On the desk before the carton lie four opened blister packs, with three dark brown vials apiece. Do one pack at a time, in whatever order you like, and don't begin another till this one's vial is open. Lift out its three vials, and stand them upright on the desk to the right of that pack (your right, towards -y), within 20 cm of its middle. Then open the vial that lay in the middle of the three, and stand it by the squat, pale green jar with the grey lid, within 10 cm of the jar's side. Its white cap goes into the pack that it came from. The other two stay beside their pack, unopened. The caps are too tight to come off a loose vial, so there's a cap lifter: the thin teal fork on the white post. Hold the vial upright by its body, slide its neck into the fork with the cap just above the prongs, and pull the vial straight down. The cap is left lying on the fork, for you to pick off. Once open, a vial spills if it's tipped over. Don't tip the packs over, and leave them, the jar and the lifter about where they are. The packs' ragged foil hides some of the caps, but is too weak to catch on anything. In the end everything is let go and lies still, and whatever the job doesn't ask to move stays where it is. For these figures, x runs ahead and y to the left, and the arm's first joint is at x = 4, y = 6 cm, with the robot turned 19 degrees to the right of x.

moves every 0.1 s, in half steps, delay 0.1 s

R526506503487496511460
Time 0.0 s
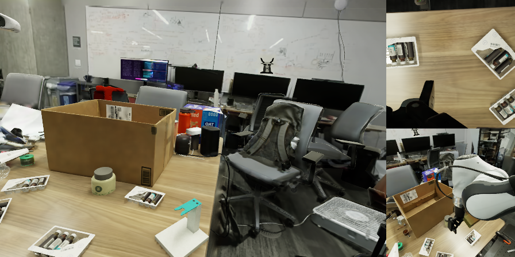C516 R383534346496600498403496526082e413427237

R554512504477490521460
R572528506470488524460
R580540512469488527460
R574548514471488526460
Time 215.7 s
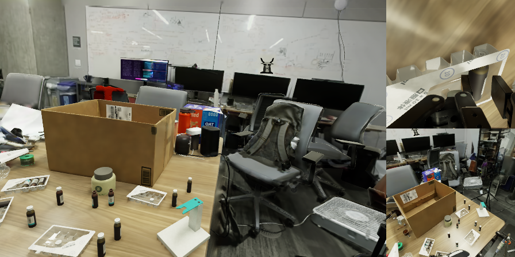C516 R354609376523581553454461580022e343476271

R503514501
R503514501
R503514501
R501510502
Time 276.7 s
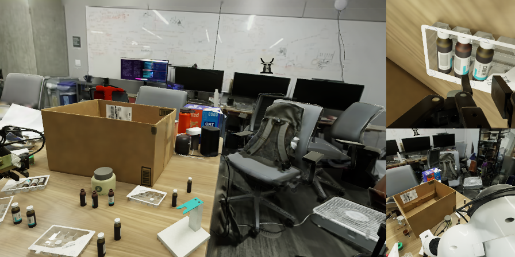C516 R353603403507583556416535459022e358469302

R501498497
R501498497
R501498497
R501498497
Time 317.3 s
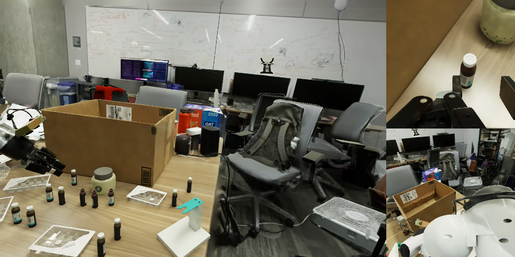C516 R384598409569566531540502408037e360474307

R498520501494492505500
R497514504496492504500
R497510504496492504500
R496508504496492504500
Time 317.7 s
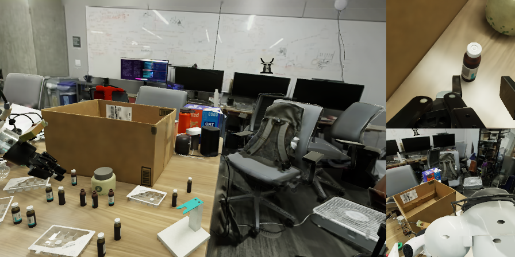C516 R385603410567567532542502409037e360476308

R496508504496494504500
R497506504495494503500
R496500502495494503500
R495494503496496502500
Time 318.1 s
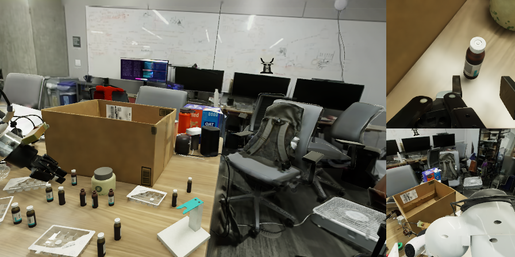C516 R385606410565568533544502410037e360477309

R493490504
R493490504
R493490504
R494490501
R497492499
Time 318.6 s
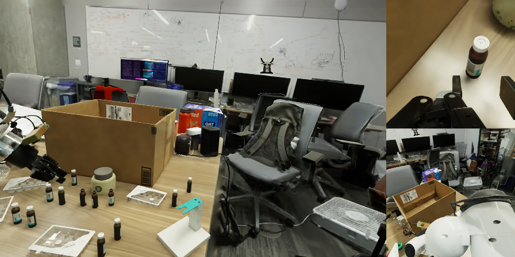C516 R385606411565569533545501411037e360477310

R498492496
R498492496
R500494496
R502496495
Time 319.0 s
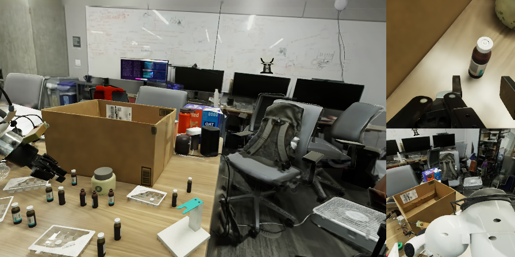C516 R384605411564569533545501411037e361477310

R503498492
R503500492
R503500492
R502500495
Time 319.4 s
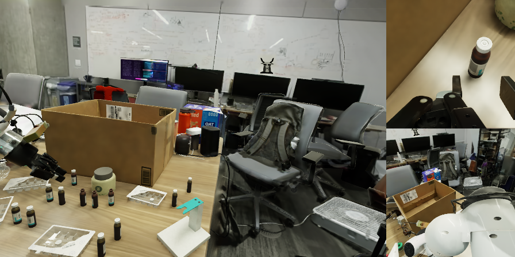C516 R384605411564569533545501411037e361476310

hold
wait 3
R509508509
R517514516
R524520521
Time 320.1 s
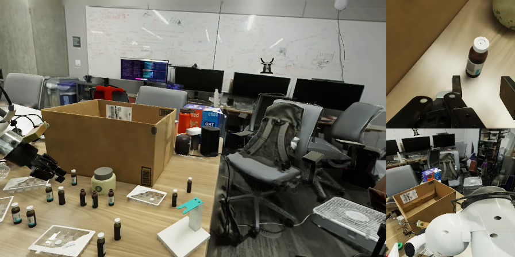C516 R384605411564570533545501411037e361476310

R521520523
R519526524
R513528525
R510530524
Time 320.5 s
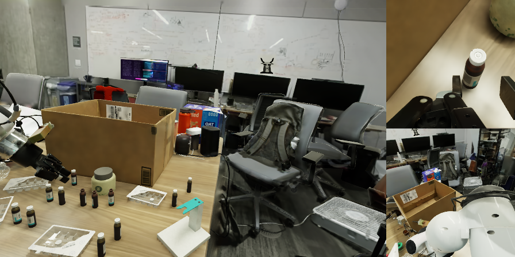C516 R388605411565569531544500410037e362476311

R508530525
R509530522
R511528521
R510526520
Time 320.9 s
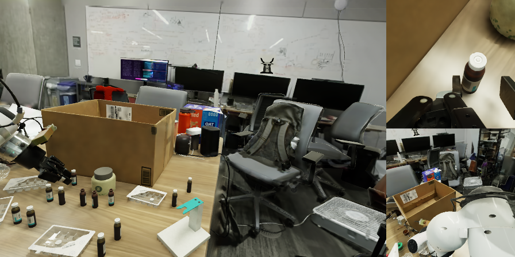C516 R390607412565569531544500410037e362477312

R505524520
R503520519
R498518519
R498516519
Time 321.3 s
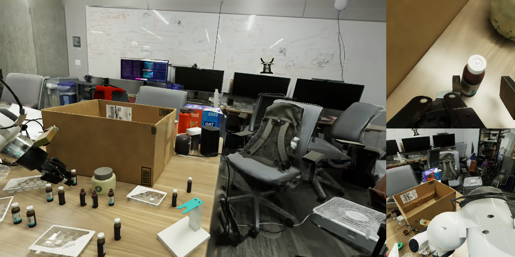C516 R391608412565569531544499410037e363478313

R498516519
R498516519
R500514518
R500510513
R500506509
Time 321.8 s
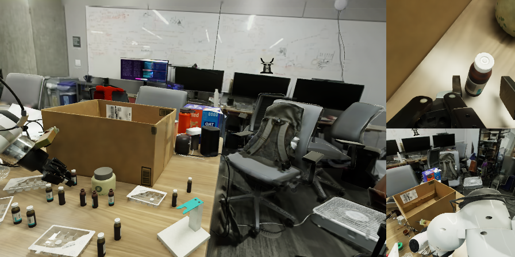C516 R391610413564570532545500411037e363479314

R500500504
hold
R500496500
R502496499
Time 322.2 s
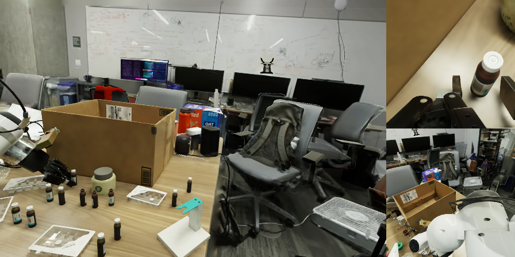C516 R391611414564569533545500411037e362481314

R501496497
R501496497
R500498496
R500498496
R500498496
R500498496
R500498496
R500498496
R500498496
R500498496
R500498496
R500498496
R500498496500500500462
R498498496500500500462
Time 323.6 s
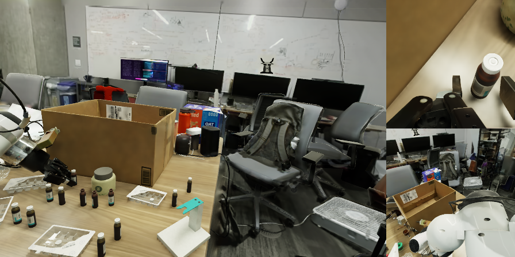C516 R391611414564569533545501411036e362481314

R499498498500500500465
R500496500500500500474
R500474500500500500482
R501450502500500500482
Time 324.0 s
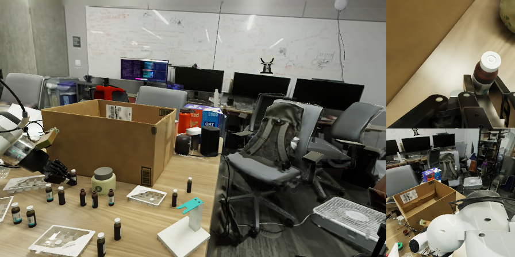C516 R391611414564569533545501411017e362480314

R521424487498508501482
R541404470497516499490
R563410455495520498490
R572422446495522498490
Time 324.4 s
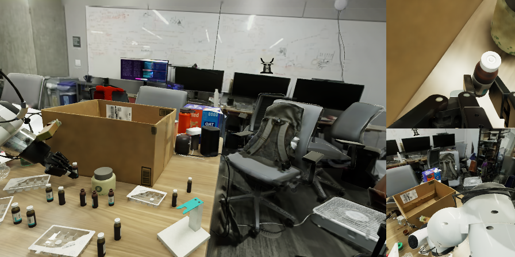C516 R394601414565569531541503409017e364474312

R573436441496522500490
R553458453496516500490
R555464453497516499490
R558466451497516499490
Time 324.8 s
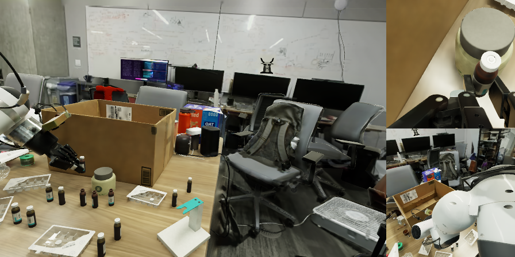C516 R404592407568570524531502405017e368464310

R570464447498518496490
R554468460499514498490
R555468459499514498490
R559468457499516498490
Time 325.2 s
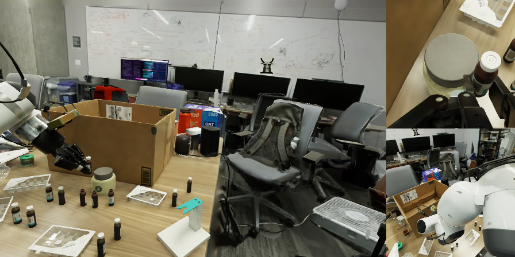C516 R413589400569570518524501403017e371459308

R572468451499518498490
R555472463499514498490
R559474462499512498490
R562476462499514498490
